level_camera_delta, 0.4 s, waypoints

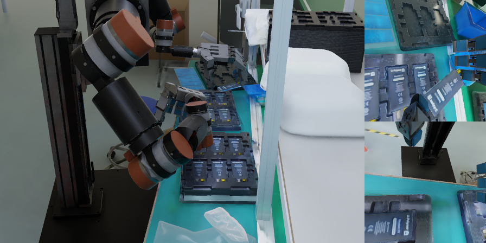R -55 779 1466, -35 91 -20, -46 -36 -81, 137, tips -101 -34 149, -160 -196 130, -132 -216 127, -102 -232 126. L 171 784 1817, 3 98 20, 88 -12 46, 81, tips -102 50 143, -128 160 144, -89 159 142, -58 168 137. Base. Camera 872, 0 47 88, 100 0 0

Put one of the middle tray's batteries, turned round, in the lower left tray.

R500500500500500500502t500500500i500501500m500500500r500499500 L502508592499441501498t500500500i500500500m500500500r500500500
